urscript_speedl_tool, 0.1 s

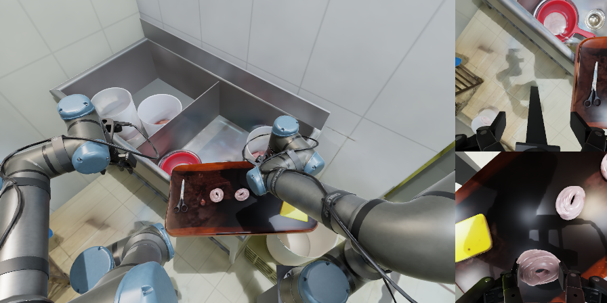R 179 872 462, -3 100 -6, -82 1 57, 51. L -362 740 414, 0 100 0, 100 0 4, 88. Camera 939, 1 83 56, 100 -2 0

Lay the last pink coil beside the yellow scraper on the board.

speedl(in_tool([0.040, -0.020, 0.101, 0.00, 0.00, 0.00]), a=5) # right
rq_move(168) # right
speedl(in_tool([0.000, 0.000, 0.000, 0.00, 0.00, 0.00]), a=5) # left
rq_move(0) # left
